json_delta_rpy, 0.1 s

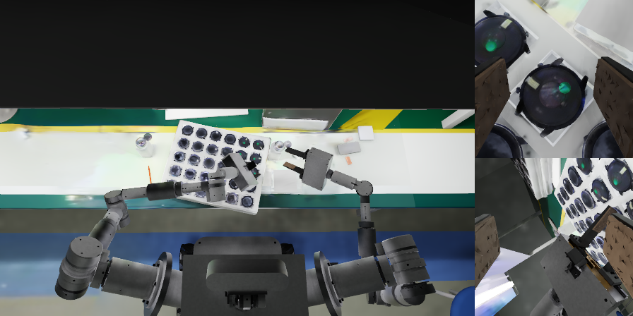R 416 -188 200, 48 82 -30, -53 0 -85, 64. L 400 -59 87, 30 -49 -82, -86 -52 0, 50. Camera 13 31 1369, 32 -2 -95, 0 -100 2

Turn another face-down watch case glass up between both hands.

{"left": {"position": {"x": 0.1, "y": -0.6, "z": -1.7}, "rotation": {"roll": 0.0, "pitch": 0.0, "yaw": 0.5}, "grip": 0.63}}
